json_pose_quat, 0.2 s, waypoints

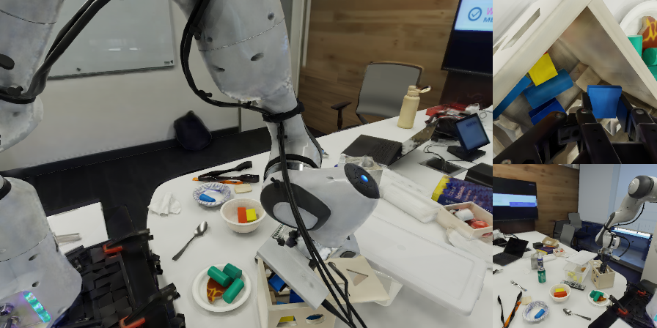R 445 -141 109, -14 37 -92, -32 86 40, 29. Camera 137 -514 651, 46 76 -45, 86 -51 0
{"arm": {"position": [0.445, -0.141, 0.109], "rotation": [0.037, 0.174, -0.964, -0.198], "gripper": 0.029}}

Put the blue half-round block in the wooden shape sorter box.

{"arm": {"position": [0.450, -0.146, 0.093], "rotation": [0.031, 0.171, -0.966, -0.190], "gripper": 0.005}}
